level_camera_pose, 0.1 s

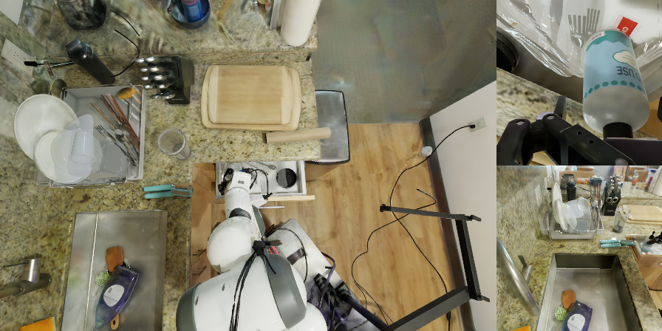R -61 976 178, -11 83 55, -87 19 -45, 89. Camera 1123, 0 98 22, 100 0 0
R485744294489583555413519455089

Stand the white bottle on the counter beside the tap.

R483749296487583554412516455089
